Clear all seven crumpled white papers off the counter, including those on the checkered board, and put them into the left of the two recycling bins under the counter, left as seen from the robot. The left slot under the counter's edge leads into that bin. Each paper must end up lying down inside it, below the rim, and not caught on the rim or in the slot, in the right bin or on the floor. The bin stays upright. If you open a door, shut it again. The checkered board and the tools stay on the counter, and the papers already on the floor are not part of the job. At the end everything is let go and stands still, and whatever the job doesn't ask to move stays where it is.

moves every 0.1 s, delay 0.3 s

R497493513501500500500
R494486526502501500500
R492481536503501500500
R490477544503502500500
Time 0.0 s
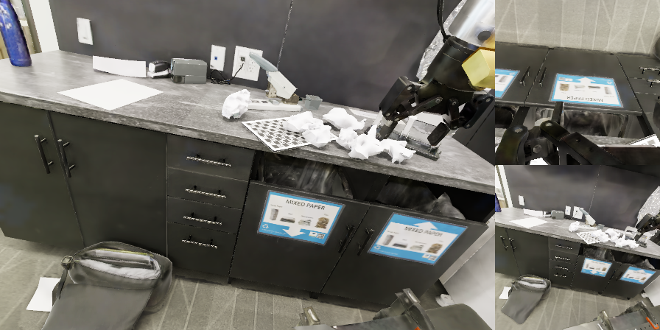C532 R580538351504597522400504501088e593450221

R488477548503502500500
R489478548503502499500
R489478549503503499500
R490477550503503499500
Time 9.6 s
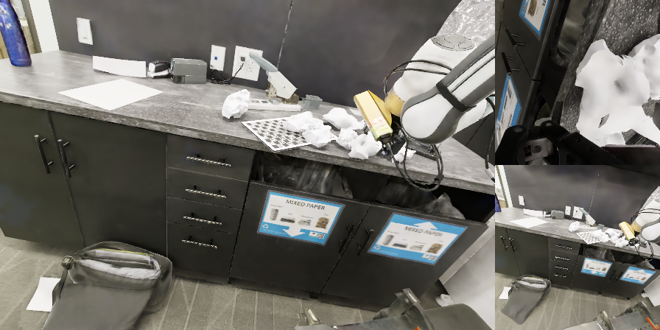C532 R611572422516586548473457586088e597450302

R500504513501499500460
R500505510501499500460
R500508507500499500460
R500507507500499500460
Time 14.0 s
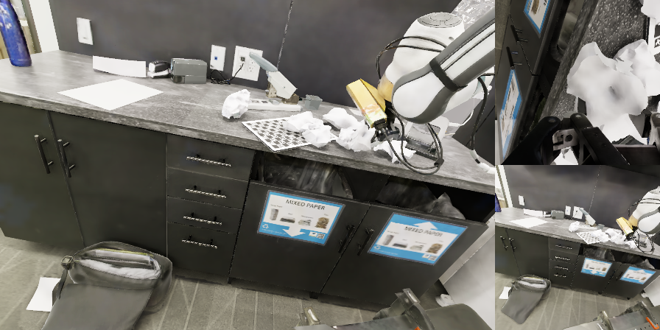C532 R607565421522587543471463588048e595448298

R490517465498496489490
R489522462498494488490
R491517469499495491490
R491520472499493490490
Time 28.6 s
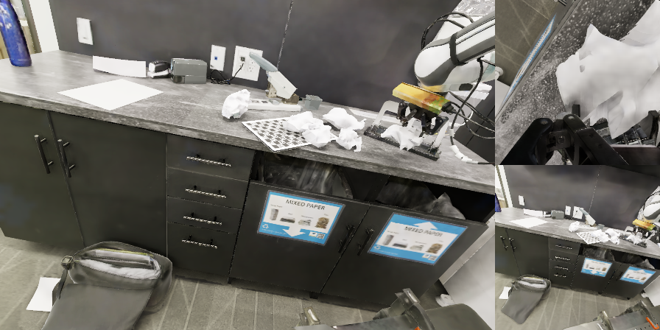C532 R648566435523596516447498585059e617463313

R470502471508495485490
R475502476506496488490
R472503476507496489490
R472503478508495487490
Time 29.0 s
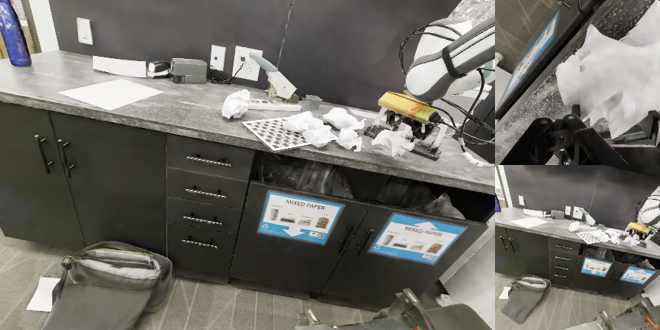C532 R639568428532592521443501582059e611457308

R467506477509494486490
R472505482507495490490
R470507483508494490490
R470509485509493488490
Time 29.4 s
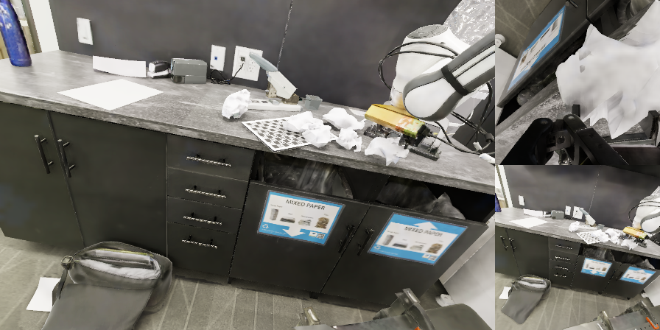C532 R631571420543586527439506579059e605453304

R467513484509492487490
R464518484509492486490
R464519486510492484490
R467518490510492485490
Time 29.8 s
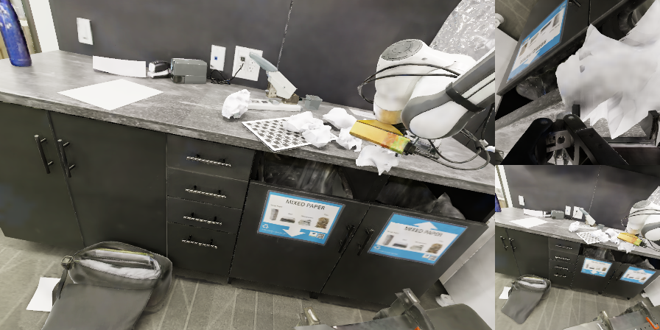C532 R622575414551579534435509575059e600451302

R467522495512492485490
R466527498512491485490
R469527502511491488490
R466531505513490488490
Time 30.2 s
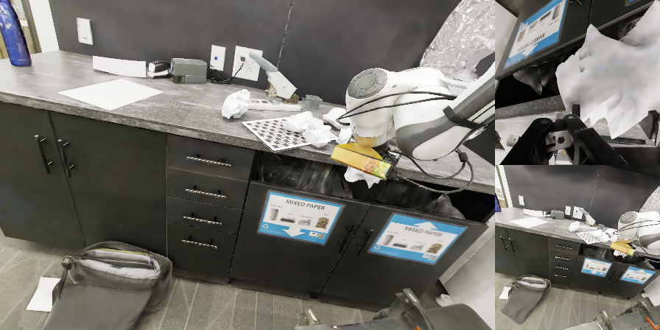C532 R612581407560568543431515571059e595451303

R465533509515489487490
R470528510513491490490
R466531513514490490490e476535538
R465531517516488489490
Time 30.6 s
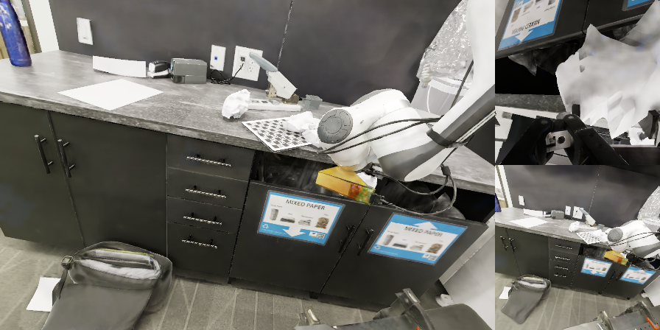C532 R605588404566553554429520567059e590455309

R463530527520486488490
R463532534521485489490
R467532545521485491490
R471530553520486494490
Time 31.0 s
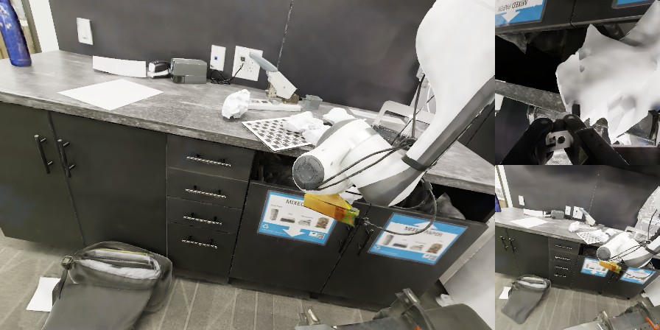C532 R598594404567536565426522564059e584463318

R476526553517487496490e495559536
R480523556515488498490e504554531
R484521557513489500490
R485521559512490502490
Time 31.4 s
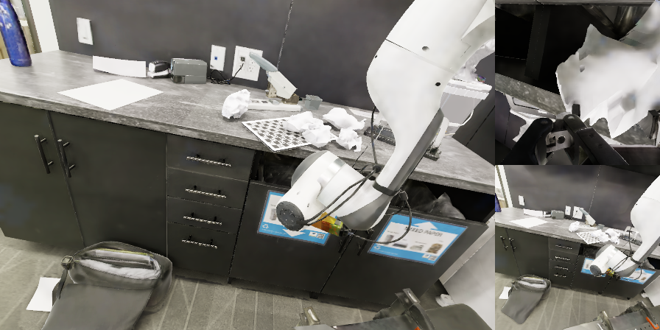C532 R591599413561515578421520558059e578476328

R487518547509492503490
R487518547508491503490e516540518
R486519548507490503490e519540517
R488520551507490503490
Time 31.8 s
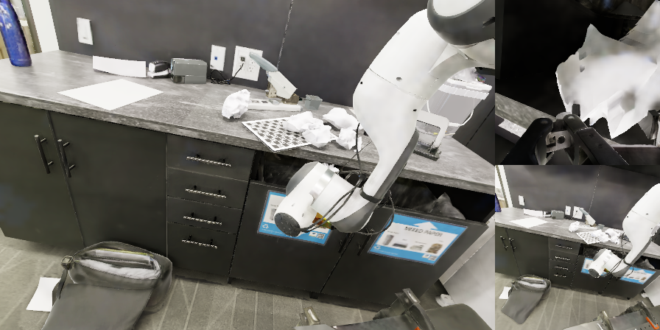C532 R588602426554504584417516553059e579487335

R491519541505492502490
R489521538503493502490
R486522534501492502490
R484521533500492503490e509528508
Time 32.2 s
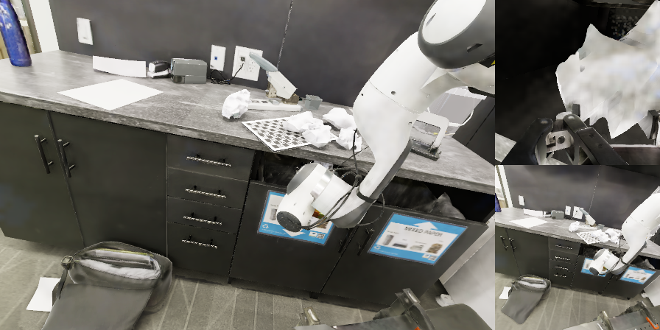C532 R587603438548499587413511548059e583494338

R486520531499492502490e509526507
R489519526499493502490
R489519523499494501490
R488518520498494501490
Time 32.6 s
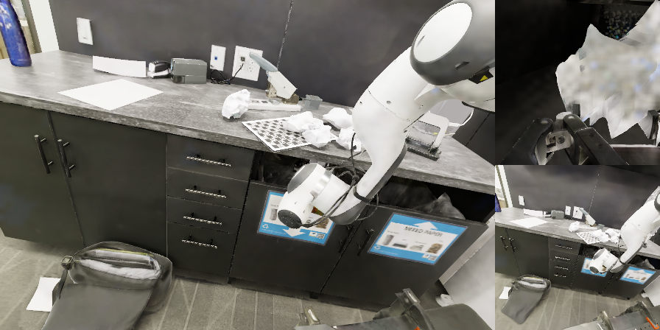C532 R587605446545497589411509545059e585500340

R486518518498493501490
R486518518498493501490
R487518518498493501490
R488517516498494501490
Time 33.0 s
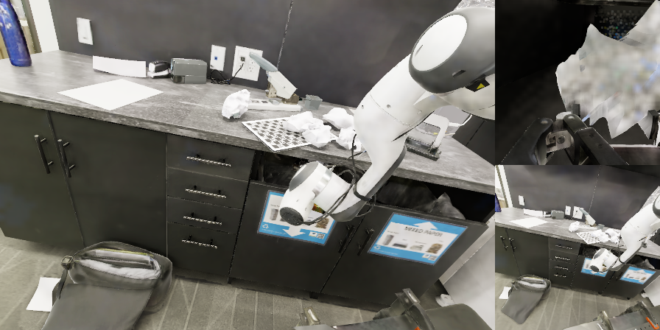C532 R587607451543497590410508543059e586502341

R489516513498494501530
R489515511498495501530
R489515509499495500530
R488514508499495500521
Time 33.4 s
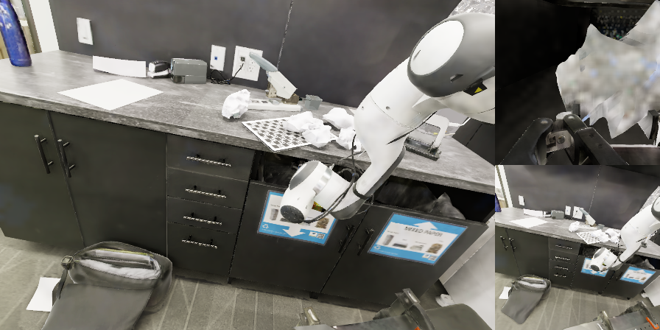C532 R587608453542498591409508542059e587504341

R488514507499495500511
R488514507499495500500
R491512506499496500500
R494508505
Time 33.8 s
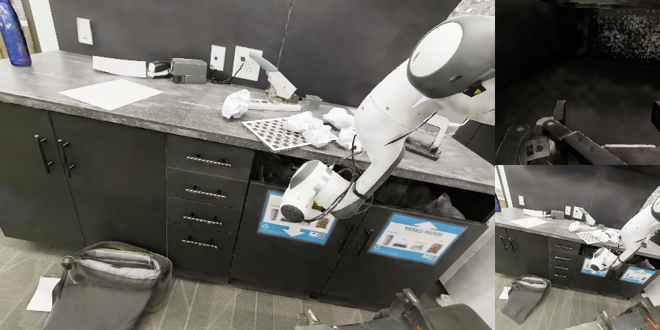C532 R586608454541498591409508541087e587505341

R497504503
R499501502
hold
hold
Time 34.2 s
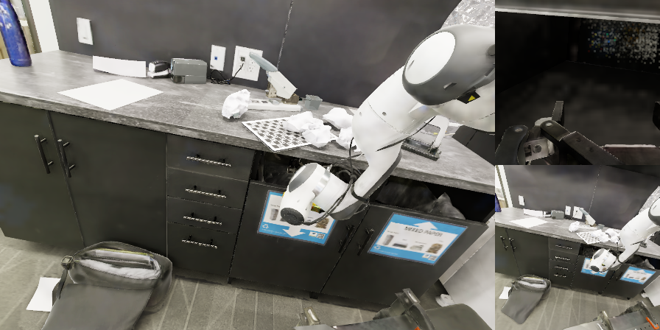C532 R584611456538499593408508538088e587507342

R500499499
R500499498
R500499498
R500499498
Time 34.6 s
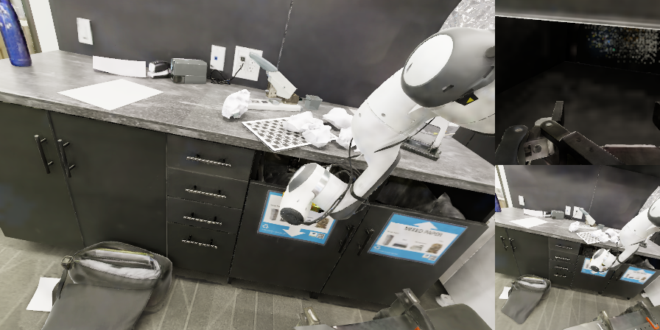C532 R584612456538499593408508538088e587507342

R500499498
R500499498
R500499498
R500499498
R500499498
R500499498
R500498499
R500498499
R500498499
R500498499
R500498484497501501500
R500498470493501502500
R501498457490502502500
R503497462491503503500
R504494458490504504500
R504492455489504504500
R505491450487504505500
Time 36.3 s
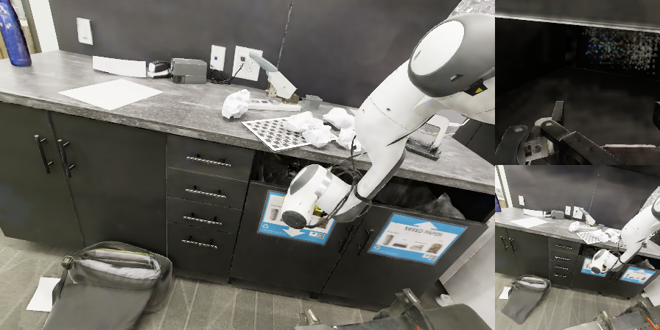C532 R583613449537504593407510536088e587503341

R505491460490503504500e518465487
R506485460489503504500e522460482
R507481459488503505500
R508478456486504506500
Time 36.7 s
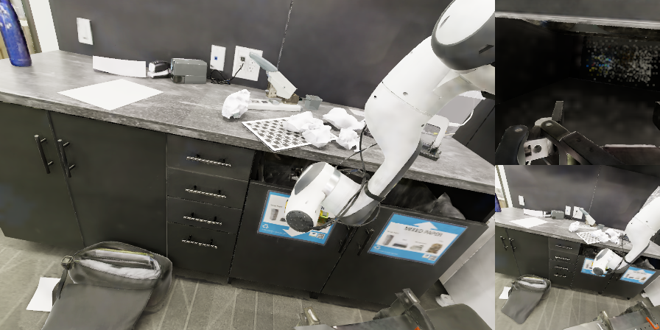C532 R583612437538515591408511536088e589493338

R507479465489503505500
R508465464486504507500
R510453460483505510500e518434446
R514436467482506513500e517426431
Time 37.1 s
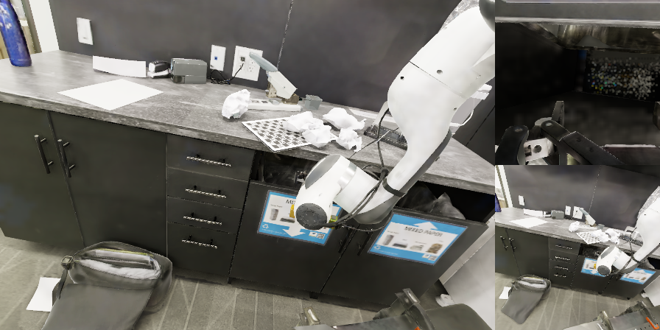C532 R584609426538527589407511536088e594481332

R519422475482507516500
R526417493485509517500
R527416508488510518500
R527425527491510519500
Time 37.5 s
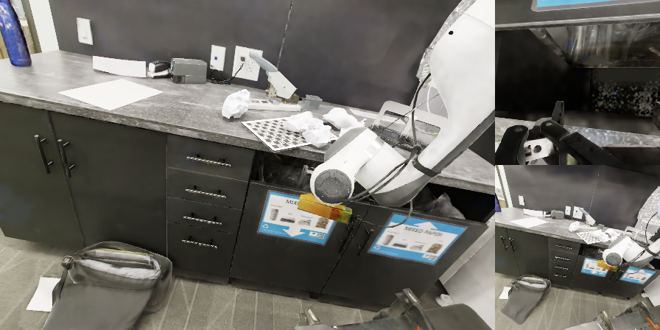C532 R586598416537547581408508538088e599465320

R526434542493510520500
R522453546496507517500
R518470542498505514500
R513485535499503511500
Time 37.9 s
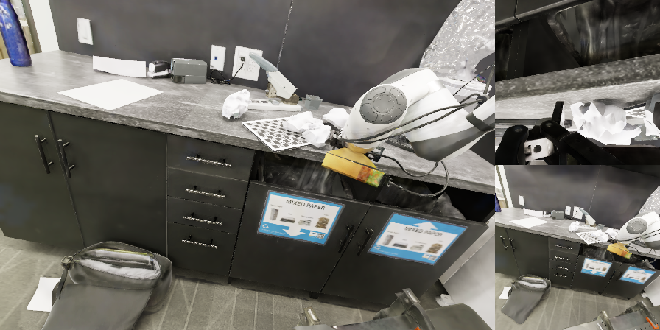C532 R595576416534564569411498546088e600450301

R508492530499502509500
R505495527499502507500
R505496526499502507500
R505496524499502506500
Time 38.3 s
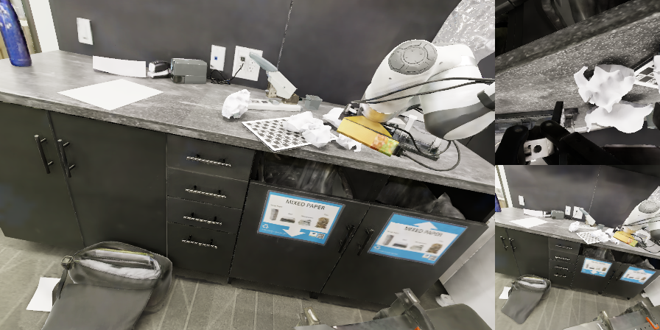C532 R601565424530570565414490550088e602449298

R505495524500502506500
R506495523500502506500
R506495523500502506500
R505496521500501505500
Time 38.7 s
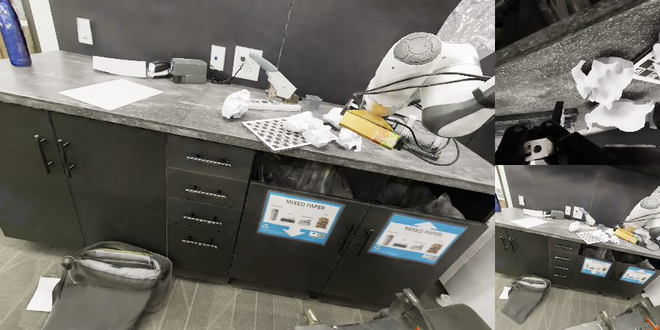C532 R602563427528572564415487551088e603450300

R504498518501501504500
R502499516501501504500
R502500515501501503500
R502499515501501503500
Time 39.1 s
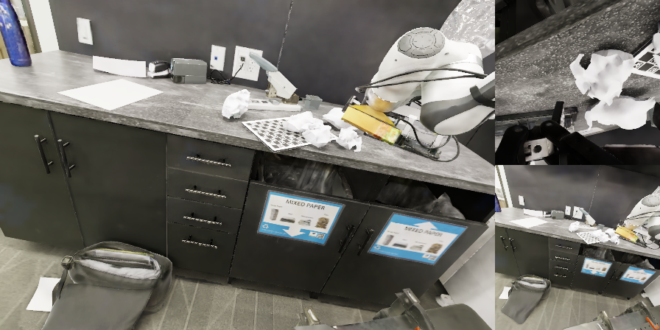C532 R603562429526573563415486552088e604450300

R502499515501502503500
R502500513501501503500
R501501509
R500501505
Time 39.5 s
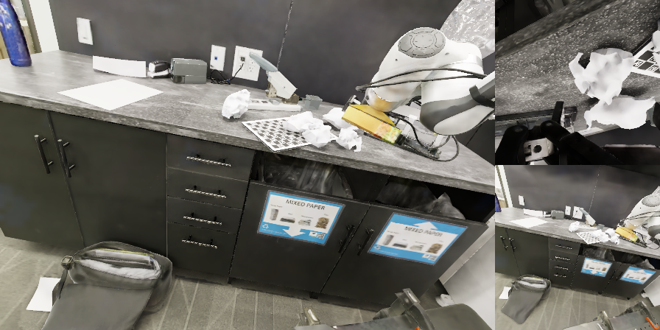C532 R603562430526573563416485552088e605451301

hold
hold
R499499498
R500498498
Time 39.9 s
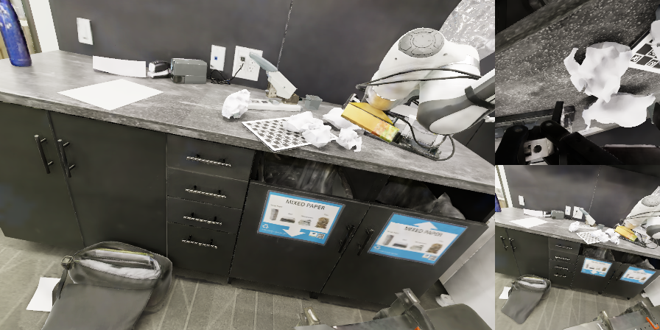C532 R603562434525573564416483552088e606452303

R500498498
R500498498
R500499498
R500499498
R500499498
R500499498
R504510507499500500500
R507521516498499501500
R509526520
R511535528
R512540534498499502500
R509534531
